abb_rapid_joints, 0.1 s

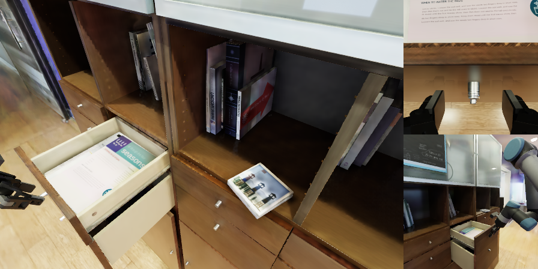R joints -198 -54 151 -216 -81 -16, 438 37 -49, 50 0 -87, 0 -100 0, 51. Camera 458 -510 430, 59 49 -64, 64 -77 0
MoveAbsJ [-198.4,-53.7,151.3,-216.3,-80.7,-16.2], vmax, fine, tool0;
g_MoveTo 50.8;

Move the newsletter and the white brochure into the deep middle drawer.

MoveAbsJ [-198.8,-59.7,153.0,-211.9,-80.6,-16.5], vmax, fine, tool0;
g_MoveTo 84.9;
